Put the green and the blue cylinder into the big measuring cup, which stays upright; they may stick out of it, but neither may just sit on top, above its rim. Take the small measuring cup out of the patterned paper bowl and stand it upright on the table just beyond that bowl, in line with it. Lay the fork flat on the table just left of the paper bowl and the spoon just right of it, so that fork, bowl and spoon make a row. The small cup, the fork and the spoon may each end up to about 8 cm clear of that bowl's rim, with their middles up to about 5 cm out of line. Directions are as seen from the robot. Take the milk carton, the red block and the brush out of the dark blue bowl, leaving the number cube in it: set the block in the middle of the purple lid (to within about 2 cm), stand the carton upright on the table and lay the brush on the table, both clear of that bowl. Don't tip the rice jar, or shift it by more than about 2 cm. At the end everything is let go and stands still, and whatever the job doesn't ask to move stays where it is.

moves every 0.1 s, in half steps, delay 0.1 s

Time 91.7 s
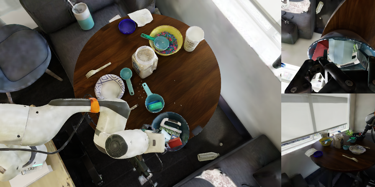C573 R522729270548587513439522576067e380639268

hold
hold
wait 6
R498500502500500502460
R498500502500500502460
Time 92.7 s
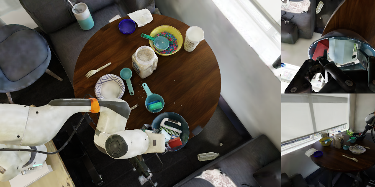C573 R522729270548587513439522576063e380639268

R500500500500500500460
R500500500500500500460
R498500500500500500460
R498502500500500500460
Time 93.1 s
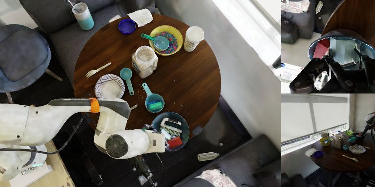C573 R522729270548587513439522576047e380639268

R498502500500500500460
R498502500
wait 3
R496486498
R494472497
R488440497
R482408496
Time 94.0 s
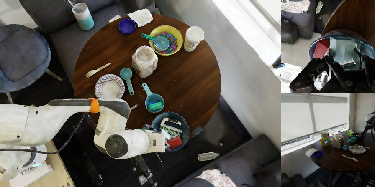C573 R522728270547587513439522576047e378638267

R468368499495502506490
R454342501491502511490
R420356516482502518490
R392382529476504522490
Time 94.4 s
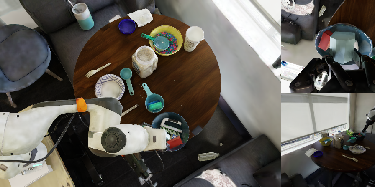C573 R518709269543590506437526574047e372635258

R379468541471506525490
R378538549469506525490
R396590549469504523490
R413616545468504521490
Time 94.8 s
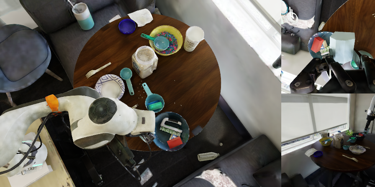C573 R500707275530595491434528570046e366632248

R438614532474504515490
R460600520479504510490
R481578506485504504490
R496560500490504499490
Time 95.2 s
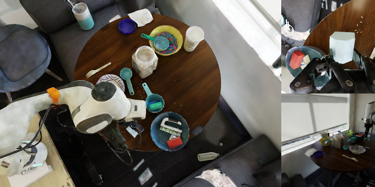C573 R491724280521596480432528567046e366633252

R508544499494504495490
R512534499497502494490
R514528498499502494490
R514524498499504494490
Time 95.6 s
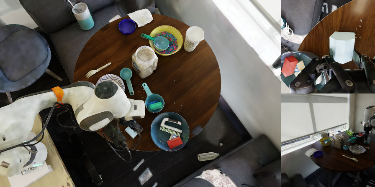C573 R490730280520595478431530566046e368633256

R512516499
R512510501
R510506501
R510504503
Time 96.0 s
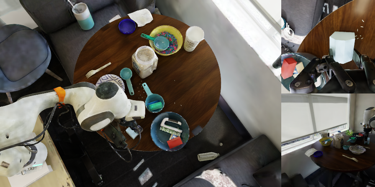C573 R491732279521595477432531566046e368633257

R510502503
R510502503
R508502501
R506504499
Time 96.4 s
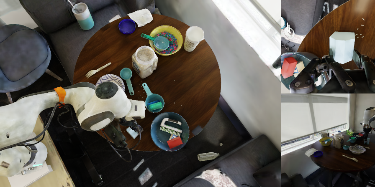C573 R491732280522595477433531567046e368633257

R502502498
hold
hold
hold
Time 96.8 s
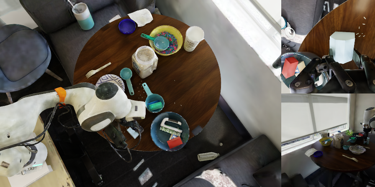C573 R492732280522595478434532568046e368633258

R498502500500498502518
R498502500500498502518
R498502500500498502518
R498502502500498502517
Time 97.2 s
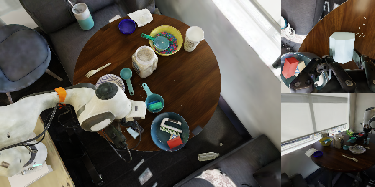C573 R492732279522595477434532568056e368633258

R500500502500498500508
hold
hold
hold
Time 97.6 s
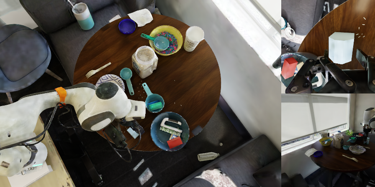C573 R492732280522595477433532567064e369633258

hold
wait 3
R498482502
R496468504
R508440501502502500500
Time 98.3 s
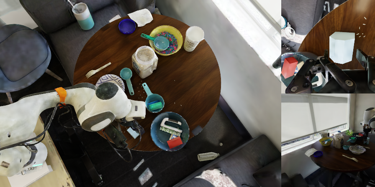C573 R492732280523595478433532567064e368633258

R519418494500506500500
R538424484506530497500
R553442477513556491500
R559468472517578488500
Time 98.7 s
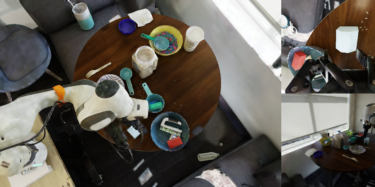C573 R497721279524595481441530575064e369633258

R563486471515588488500
R563500475513594487506
R563504478513596487506
R560506480513596487507
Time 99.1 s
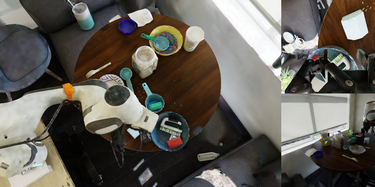C573 R505719275523596482480523595070e373635264

R558506480513598487500
R554506480515598488500
R554508480515596488500
R554508480515596488505
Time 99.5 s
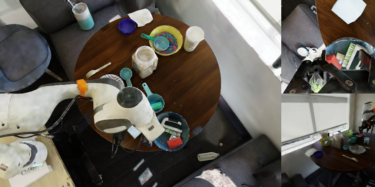C573 R512719272522596482527512596073e379639272

R554510480515598488505
R554510482515598488506
R554512482515596488500
R556514482515596488500
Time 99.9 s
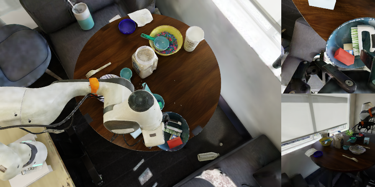C573 R520719270522596482568498574081e385644278

R558516480515596490500
R558516480515588492500
R558516480513580491500
R552518481511566495505
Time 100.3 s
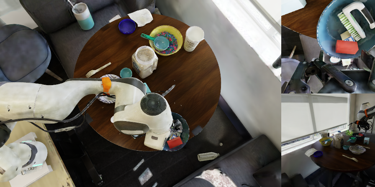C573 R527719266522596482592487538081e392651281

R548518485508556497505
R537518490506542499500
R531518495504532500500
R518520500504522504500
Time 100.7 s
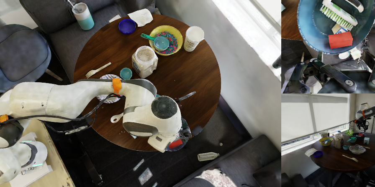C573 R533719264522596480597482517086e398656282

R510520503504516504500
R504520504503510506500
R502518504503508506500
R500518504503508506500
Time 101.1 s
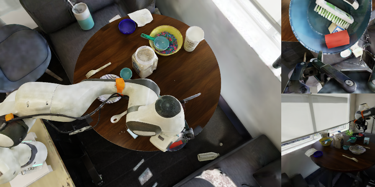C573 R535719264521595479597481513086e401658283

R500518504503508506500
R500518504504506504500
R502514504
R502508502
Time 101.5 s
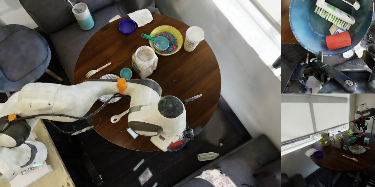C573 R535721264518596480598483510086e402659282

hold
R498496502
R498496502
R496498502
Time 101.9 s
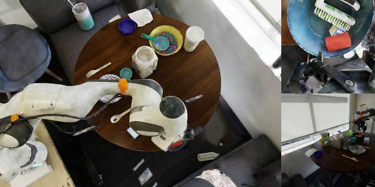C573 R535722264518596480598484510086e403660282

R496498500
R496498500
R496498500
R496498500
R496498500
R496498500
R496500500
R496500500
R496500500
R496502500
R496502500
R496502502
hold
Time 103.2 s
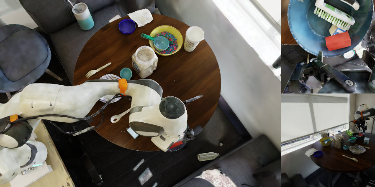C573 R535722264518596480598484509086e402660282

hold
hold
hold
hold
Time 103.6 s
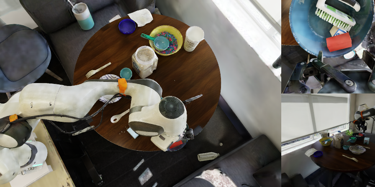C573 R534722265518596481598484509086e402660282

hold
R502500496
R504508500500490502500
R503516506502480504500
R505524511505468507500
R507528513507460507500
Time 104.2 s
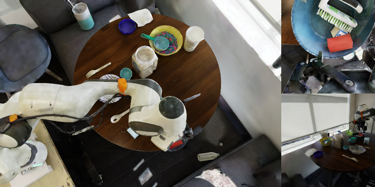C573 R534723265517597482598486516086e402659282

R509526509510464505500
R509522507510470503500
R509514507508480501500
R508506505506488501500
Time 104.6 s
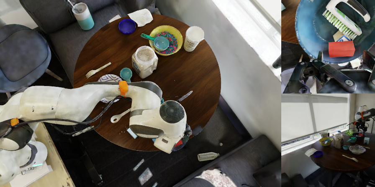C573 R534727266516598486594489531086e403659281

R508504505506494499500
R508502503506496499500
R508502503506496499500
R510504501
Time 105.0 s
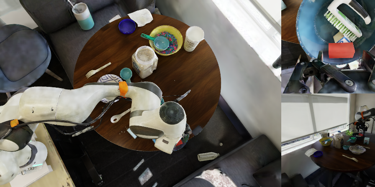C573 R534727267516598487594489533086e403659280

R508504499
R506502499
R504500500
hold
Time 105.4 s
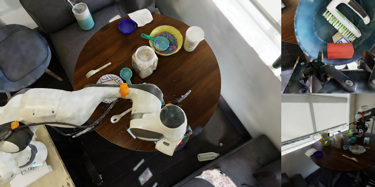C573 R535727267517598490593488534086e403659279

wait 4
R502508500
R502516500498502500500
R502520500
R500526498
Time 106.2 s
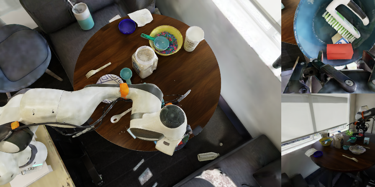C573 R535728268517598490593487534086e403659279

R500530496
R501530494
R501530494
R502530496
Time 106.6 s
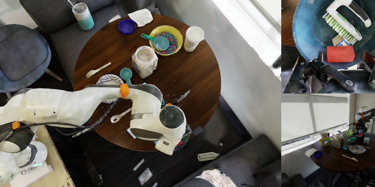C573 R535730268517598490593487534086e403659279

R502526496
R502520496
R503516494
R503512494
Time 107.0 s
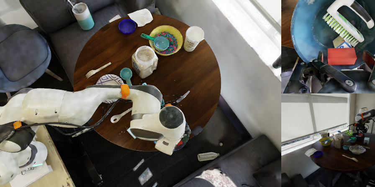C573 R535732268517598490593487534086e403659280

R502512496
R502510496
R502508496
R500504496
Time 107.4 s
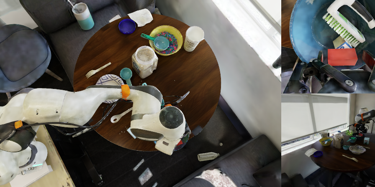C573 R535733267517598490593488534086e403660280

hold
R500496498
R498496498
R498496498
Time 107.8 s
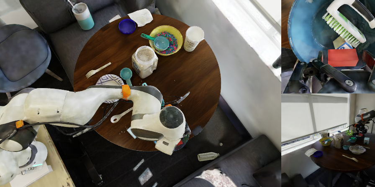C573 R535734267517598489593488533086e404660280

hold
hold
hold
hold
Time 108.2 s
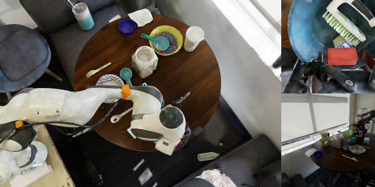C573 R535733267517598489593487533086e404660280

hold
hold
hold
R498500500500500502460
R498500500500500502460
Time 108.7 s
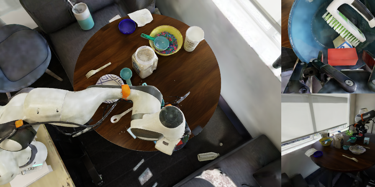C573 R535733267517598489594487533077e403660280

R500500500500500502460
R500500500500500502460
R500500500500500502460
R500500502500500502460
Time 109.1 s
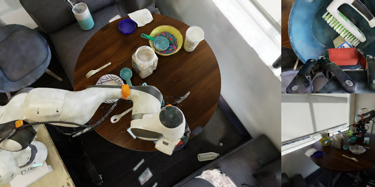C573 R535733267517598489594488533061e403660280

R500500502500500502460
hold
hold
hold
